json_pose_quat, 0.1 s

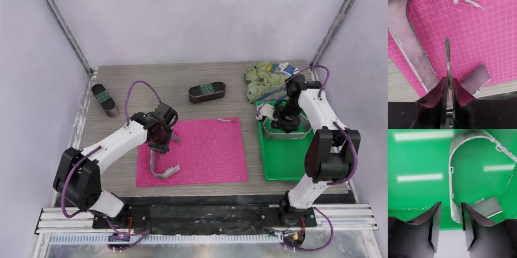R 320 -333 113, 6 13 -99, 100 -4 5, 30. L 239 152 91, 27 -7 -96, -27 -96 0, 6. Camera -164 7 962, 49 2 -87, 0 -100 -3
{"right": {"position": [0.320, -0.333, 0.113], "rotation": [0.028, -0.717, -0.693, -0.065], "gripper": 0.030}, "left": {"position": [0.239, 0.152, 0.091], "rotation": [0.018, 0.981, -0.133, 0.138], "gripper": 0.006}}

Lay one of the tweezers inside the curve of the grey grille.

{"left": {"position": [0.243, 0.160, 0.067], "rotation": [-0.003, 0.987, -0.011, 0.160], "gripper": 0.000}}
